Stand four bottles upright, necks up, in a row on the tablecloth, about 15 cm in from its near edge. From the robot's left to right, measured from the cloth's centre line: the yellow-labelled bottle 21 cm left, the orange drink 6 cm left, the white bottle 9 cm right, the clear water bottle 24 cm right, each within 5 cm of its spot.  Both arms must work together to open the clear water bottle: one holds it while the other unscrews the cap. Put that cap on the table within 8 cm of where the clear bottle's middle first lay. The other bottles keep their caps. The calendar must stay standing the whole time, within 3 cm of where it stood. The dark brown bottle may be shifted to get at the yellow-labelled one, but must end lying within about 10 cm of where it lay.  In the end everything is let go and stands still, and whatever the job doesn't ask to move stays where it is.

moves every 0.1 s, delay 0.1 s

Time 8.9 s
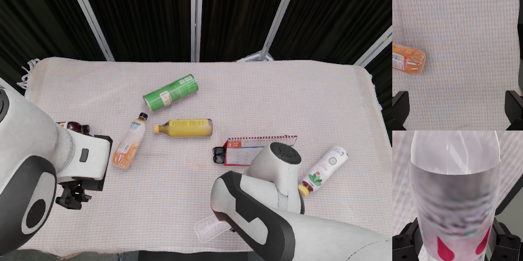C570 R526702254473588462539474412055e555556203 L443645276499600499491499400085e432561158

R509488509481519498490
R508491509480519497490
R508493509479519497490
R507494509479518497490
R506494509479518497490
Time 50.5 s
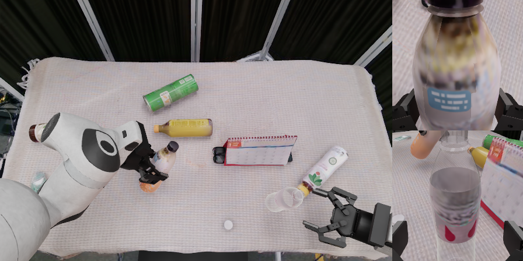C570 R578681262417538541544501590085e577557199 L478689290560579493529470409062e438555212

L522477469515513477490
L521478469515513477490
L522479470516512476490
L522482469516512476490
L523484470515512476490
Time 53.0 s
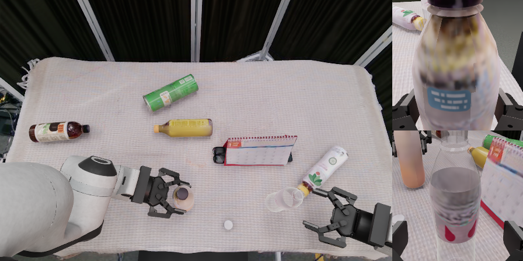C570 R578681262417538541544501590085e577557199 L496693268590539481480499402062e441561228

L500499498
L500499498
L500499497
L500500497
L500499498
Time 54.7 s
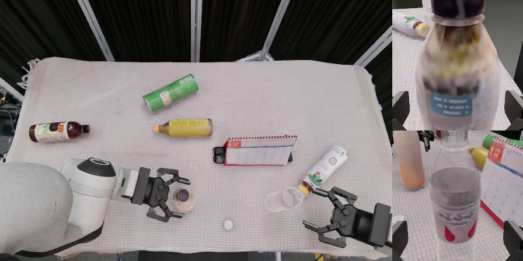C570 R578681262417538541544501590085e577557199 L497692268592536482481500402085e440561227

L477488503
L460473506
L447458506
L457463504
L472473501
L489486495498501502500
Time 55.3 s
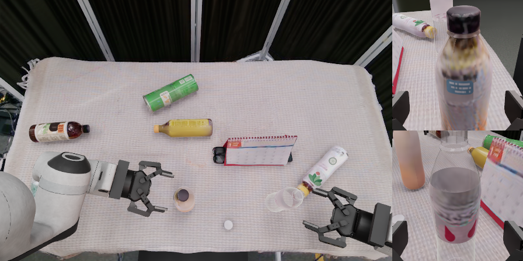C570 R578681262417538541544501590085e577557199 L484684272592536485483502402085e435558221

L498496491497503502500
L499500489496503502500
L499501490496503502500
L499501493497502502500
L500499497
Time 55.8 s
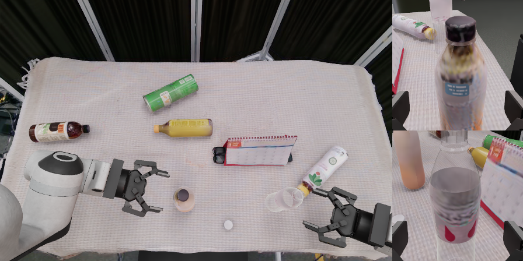C570 R578681262417538541544501590085e577557199 L482682271591537484482501402085e434557218

hold
hold
hold
hold
hold
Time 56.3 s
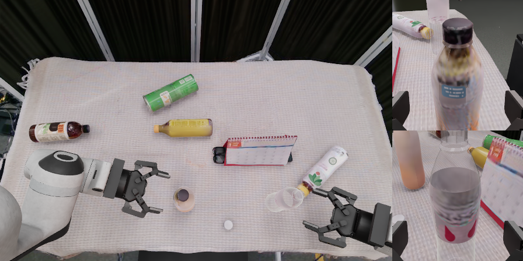C570 R578681262417538541544501590085e577557199 L482681270591537482481500402085e434557217

hold
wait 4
R503501502502497496500
R505501504503494492500
R509502507504489486500
R512503507504486480500
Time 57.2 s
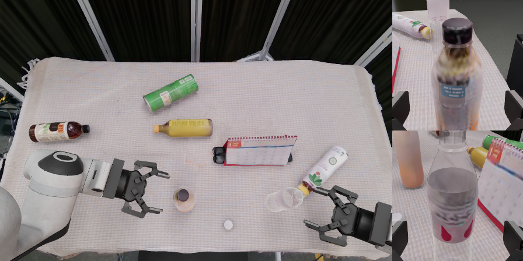C570 R579681263417539540542497591085e577557199 L482681270591537482481499402085e434557217

R513502508505483477500
R513499509506483475500
R514498509507483475500
R514497508507483475500
R514497508507483475500
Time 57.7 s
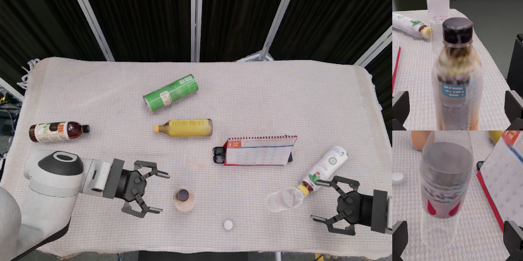C570 R584683267423558526521484596085e574556197 L482681270591538482481499402085e434557217

R515497508507483475500
R515497509508483475500
R516497509508484475500
R516497509508484475500
R516496509508484475500
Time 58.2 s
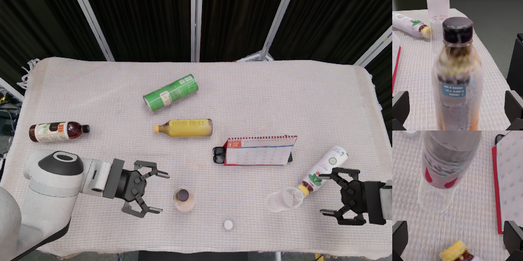C570 R589684271439577516494475597085e572555192 L482681271591538483481500402085e434557217

R516496509509484475500
R515496509509484476500
R515496508509483476500
R514496508509483476500
R513495507509484477500
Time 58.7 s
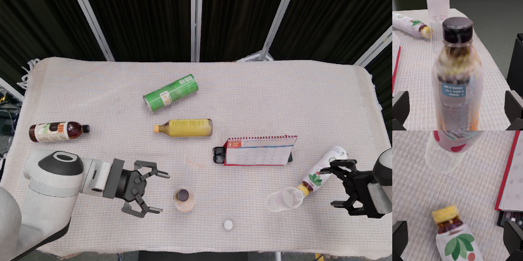C570 R596685275463592510464475590085e569554189 L482681270591538483481500402085e434557217

R511495506509486480500
R509494505508488482500
R509494504508490484500
R508494504507491485500
R509493504507491485500
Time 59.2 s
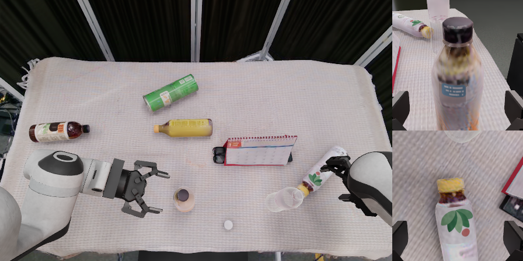C570 R600685278480597511446480582085e568554188 L482681270591538482481500402085e434557217

R508493503507492487500
R505492501506496491500e491499487
R503492500505499494500e492499487
R503491498504500496500
R504491498504500497500
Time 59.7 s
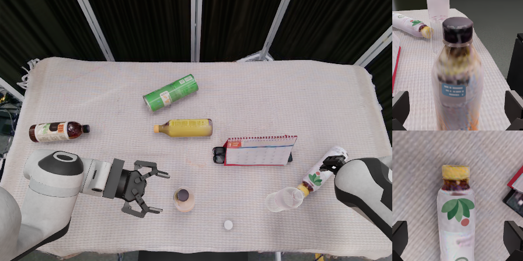C570 R601685279489599512438484576085e566554188 L482681270591538482481500402085e434557217

R503491498504500497500
R503492499504500498500
R502493498504500498500
R501495498
R500497498
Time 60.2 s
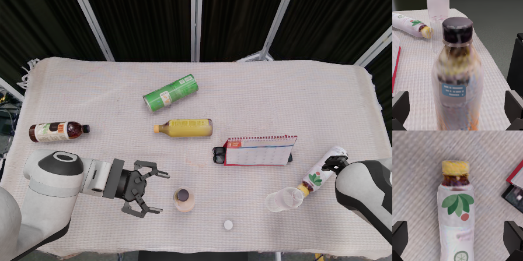C570 R602684279491598515438482576085e566553186 L482681270591538482481500402085e434557217

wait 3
R501502501
R501502501
R501502501
R501502501
R501502501
R501502501
R501502501
R501501502
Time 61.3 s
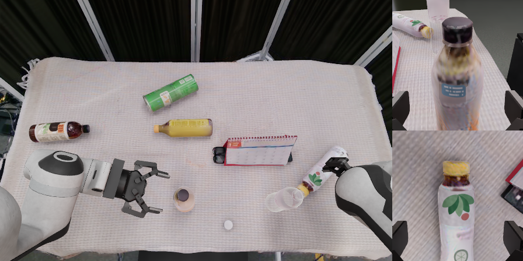C570 R602683279491598516437482576085e565553184 L482681270591538482481500402085e434557217

R501500502
R501500502
R501499502
R501499502
R504509507
R507519512
R510531518
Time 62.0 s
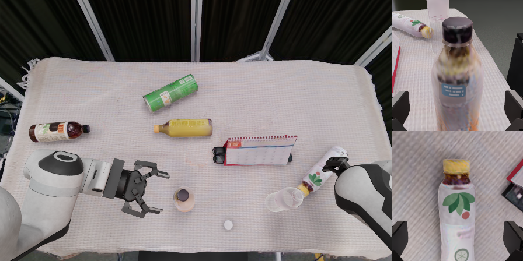C570 R602684279492598516437482576085e566554186 L482681270591538482481500402085e434557217

R512540523
R512541523
R512544524
R511545524499499500500
R509542522
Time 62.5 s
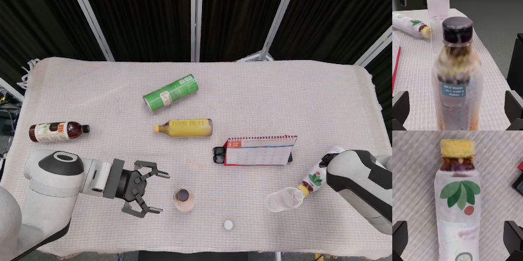C570 R607696285492598516438482576085e569556203 L482681271591538483481500402085e434557217

R507541521
R504540519
R503535517
R503530514
R503522511
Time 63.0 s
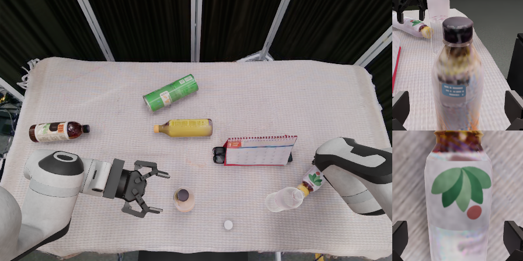C570 R609711291492599515437484576085e572563220 L482681271591538483481500402085e434557217

R503516510
R502509508
R502505507
R501502505502500501460
R500500504502500501460
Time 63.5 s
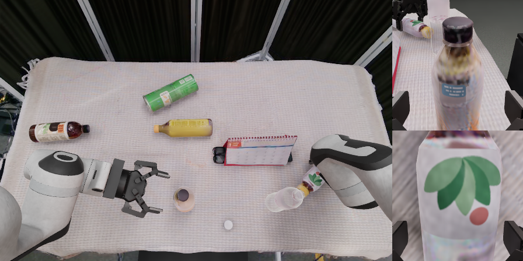C570 R609717293492599514436484576083e573567226 L482681271591538483481500402085e434557217

R500499503502501501460
R500499503502501501460
R500499502501501501460
R500499501501500500460
R500489502501500500460
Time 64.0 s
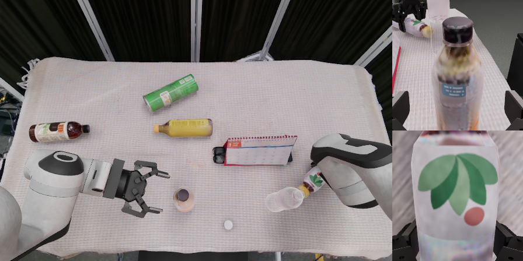C570 R610717293492599514437483576056e574567227 L482681271591538483481500402085e434557217

R500480503501500500460
R500466503501500500460
R499454501501500500460
R497458499
R494466497
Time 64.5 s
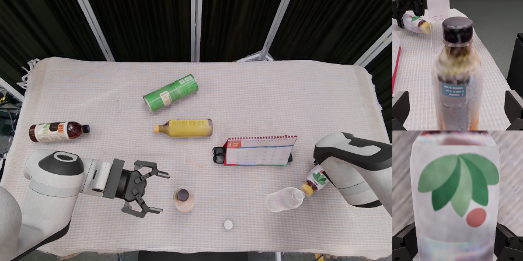C570 R611713294493599515435483574055e573566225 L482681271591538483481500402085e434557217

R492478493
R492487490
R492491490498502501490
R493491491498502501490
R494490494
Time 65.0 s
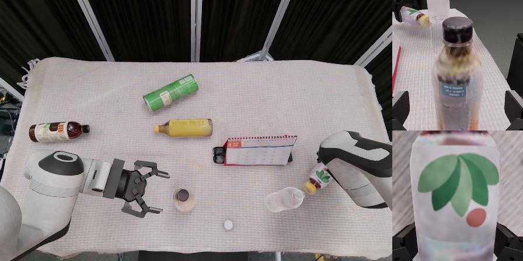C570 R611708294492598516435483574055e572563220 L482681271591538483481500402085e434557217

R496490497
R498493499
R500497499
hold
R501503500
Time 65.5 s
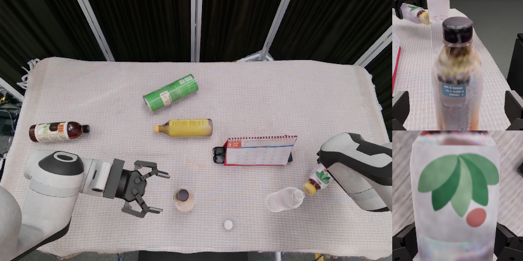C570 R609705293491598516437482576055e571562217 L482681271591538483481500402085e434557217

R501503501
R501503502
R501502502
R501502502
R501502502
R501502502
R501502502
R499494503500496498490
R497485504500493497490
R493476505501487494490
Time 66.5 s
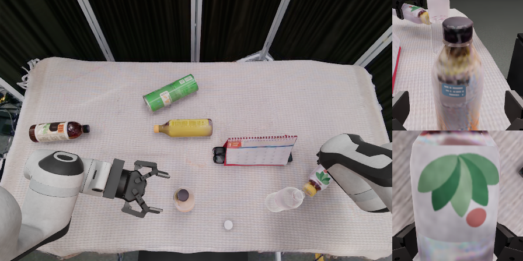C570 R609705293492599515435484574055e571561217 L482681271591538483481500402085e434557217

R488468506502482492490
R484463505502478490490
R481461502502476490490
R480461498502476490490
R480462496502476490490
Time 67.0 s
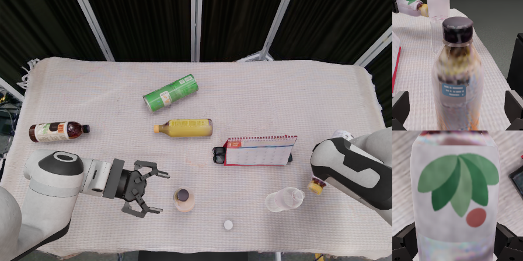C570 R606696297502599514417494555055e568559211 L482681271591538483481500402085e434557217

R481462495502476490490
R481462496501476490490
R482463496501476491490
R481463497501476490490
R481463498502475490490
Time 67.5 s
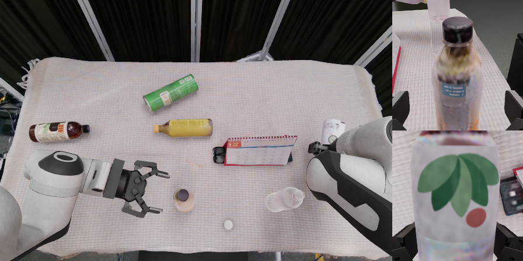C570 R601685299511598516404507526055e566555200 L482681271591538483481500402085e434557217

R480463498502473490490
R480463498501472490490
R481463498501472489490
R481463498501472489490
R481464498501472489490
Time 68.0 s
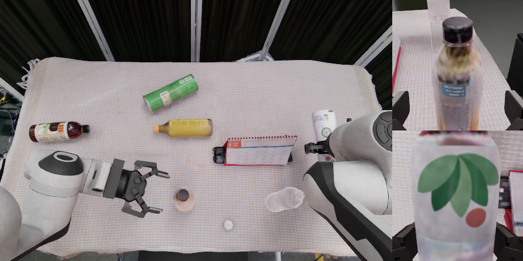C570 R595673301520596522402521496055e565554190 L482681271591538483481500402085e434557217

R481464498500472489490
R482464498500471488490
R481466497500472487490
R479469495499472486490
R476476491498474483490
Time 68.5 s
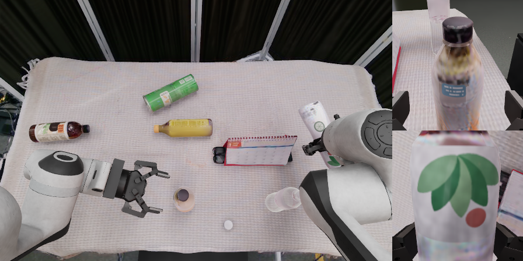C570 R589662303526592529413535466055e564553181 L482681271591538483481500402085e434557217

R472482488497476481490
R470488486497478480490
R469492485497480479490
R471494484497481478490
R472494484498482478490
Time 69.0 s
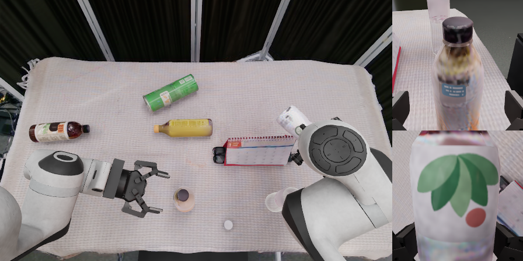C570 R578658301538586534437551442055e561553175 L482681271591538483481500402085e434557217

R473494484498483478490
R473493485498484478490
R473493485498484477490
R473493485498483477490
R472493485498483477490
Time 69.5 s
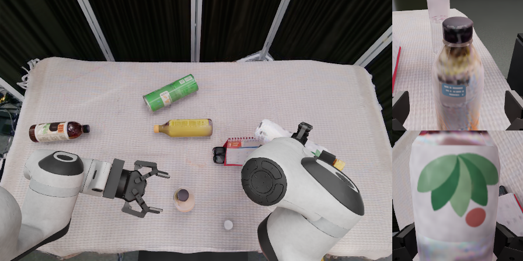C570 R566657297554574542471562427055e557554172 L482681271591538483481500402085e434557217

R472493485498483477490
R472493485499483477490
R473493486499483477490
R474494485498484477490
R474495485498484476490
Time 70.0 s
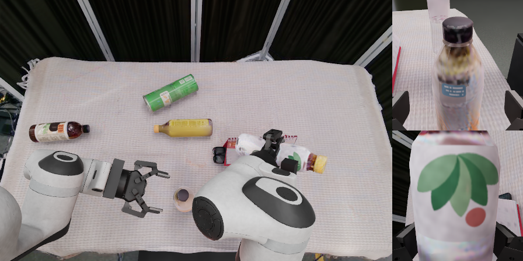C570 R555657294561561551502563423055e554554171 L482681271591538483481500402085e434557217

R477500484498484475490
R479506483497484475490
R483514481497484474490
R486519480497485474490
R488523479497486474490
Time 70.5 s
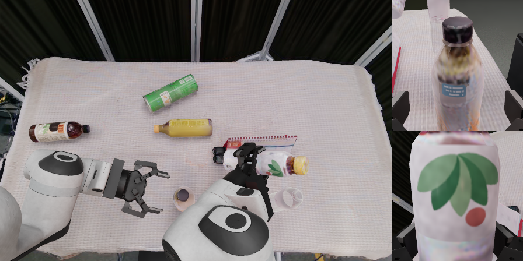C570 R546658289565543563535556425055e551554171 L482681271591538483481500402085e434557217

R488524479497486474490
R487525479497486474490
R487525479498486474490
R487525479498486474490
R487526479498486474490
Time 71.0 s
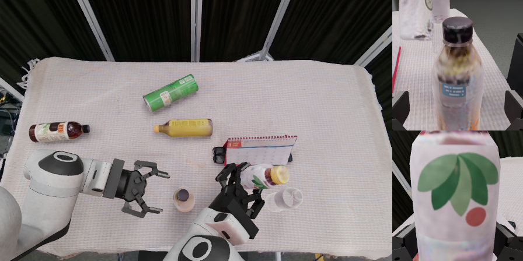C570 R540666282562525574564538433055e547554181 L482681271591538483481500402085e434557217

R487527478498486474490
R487528478498486474490
R487532478497487475490
R487535478497487475490
R492528483498491481490
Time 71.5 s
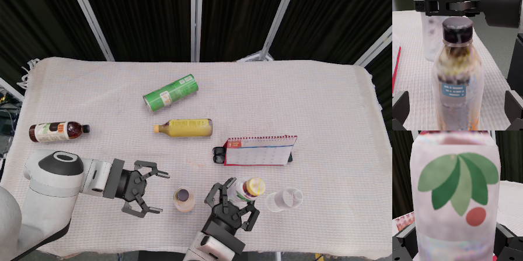C570 R534675275551508585585512448055e540558202 L482681271591538483481500402085e434557217

R496529487498495487490
R500527493499499492490
R502524497499500494490
R503519498500501494490
R504517498500501495490
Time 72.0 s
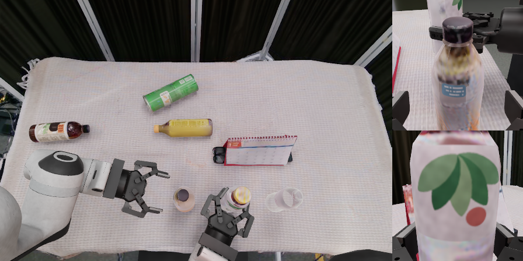C570 R531684272547505588588504453055e535566219 L482681271591538483481500402085e434557217

R504514498500501496490
R504512497500501496490
R504510497500501496490
R504509497501501496490
R504509498501501496490
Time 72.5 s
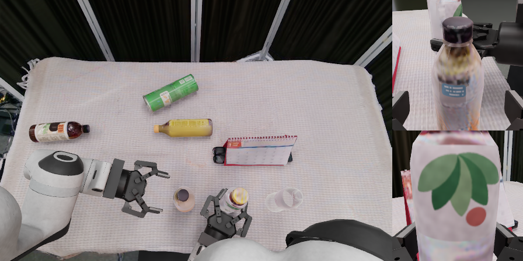C570 R531690272547506588588503453055e532571226 L482681271591538483481500402085e434557217

R504508498501501496490
R505506498500501496490
R505503497500501496490
R505500497500501496490
R505498497501501496490
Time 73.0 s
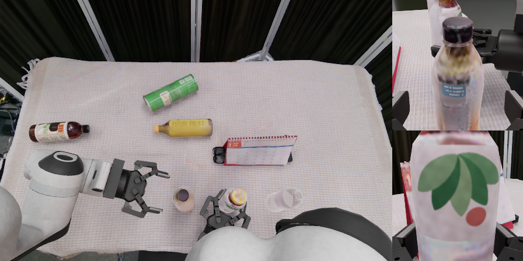C570 R531693272547506588588503453055e531574229 L482681271591538483481500402085e434557217

R505497498501501496490
R505497497501501496490
R505498497500501496490
R504499497500501497490
R503499498
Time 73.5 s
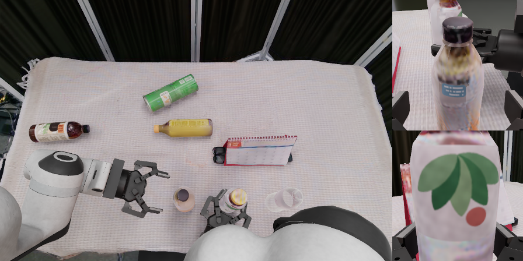C570 R532692272547504588588502453055e530575230 L482681271591538483481500402085e434557217

R503499498
R502498498
R501498499
hold
hold
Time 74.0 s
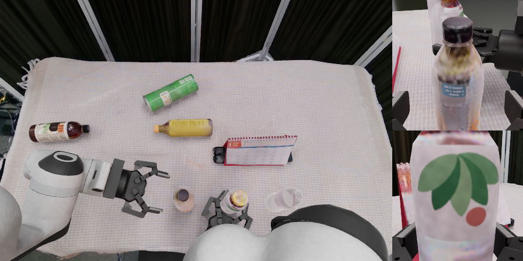C570 R532692271548503588588501452055e530576230 L482681271591538483481500402085e434557217

hold
hold
hold
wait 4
R499501501
R500503500
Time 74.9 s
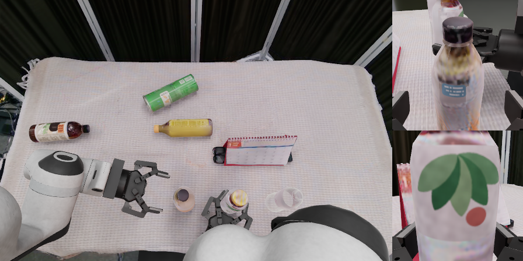C570 R532692271548503588588500452055e530576230 L482681271591538483481500402085e434557217

R500504500499500500531
R500504500499500500531
R500504500499500500531
R500505499499500500523
R500507498498500501514
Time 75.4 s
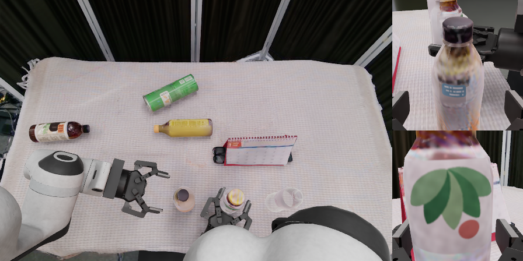C570 R532691272548502588588500452076e530575230 L482681271591538483481500402085e434557217

R500508498498500501505
R496499488
R491489479
R483473464
R476459455
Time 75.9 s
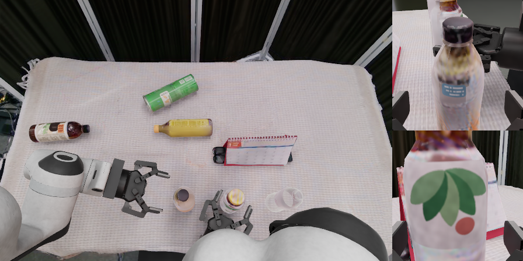C570 R531690267550503587587500450085e529573226 L482681271591538483481500402085e434557217

R480463465
R488473481501497501500
R499485495
R506495501
R507501501
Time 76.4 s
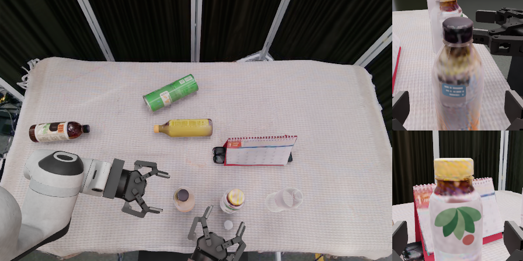C570 R524680259547502588588501452085e529566215 L482681271591538483481500402085e434557217

R506503501
R504502501
R502500502
R500499501
hold
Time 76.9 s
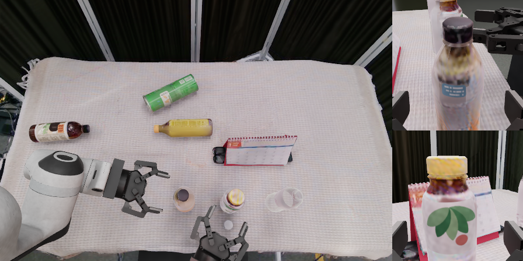C570 R526681259549503587587500451085e530566214 L482681271591538483481500402085e434557217

hold
hold
hold
hold
hold
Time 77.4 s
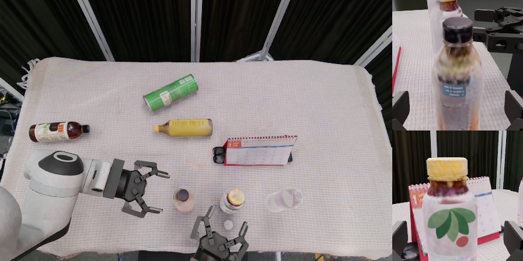C570 R526680259548503588588501452085e530565214 L482681271591538483481500402085e434557217

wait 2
L492501510500499504500
L485501520500498508500
L476502531500497513500
L470501536500497516500
L469500536499497517500
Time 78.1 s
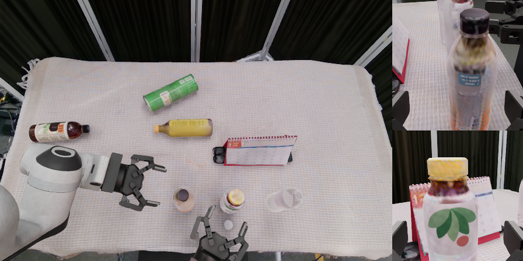C570 R526680259548503588588501452085e530565214 L479682277589544486484501401085e434557217

L469499536499496518500
L469499536499496518500
L471498534499496517500
L475499537499496518500
L479500540499495519500
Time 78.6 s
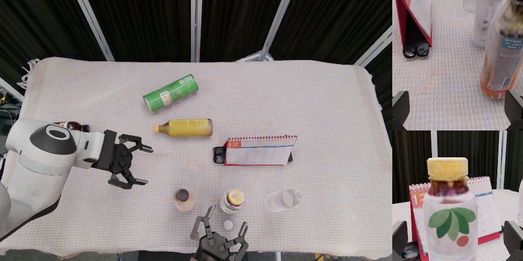C570 R526680259548503588588501452085e530565214 L469683291579561491488500401085e434557217

L485502537499496518500
L494504539498496518500
L500507542498496518500
L503509541498496518500
L507510544499496518500
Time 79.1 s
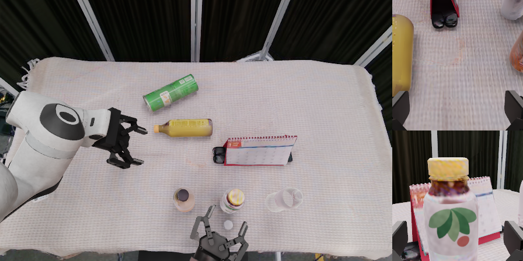C570 R525680259548503588588501452085e530565214 L466683307564577496494500400085e436558220

L508510545499495518500
L508509544499495517500
L505507534499496513500
L503506530499496511500
L500505526499496511500
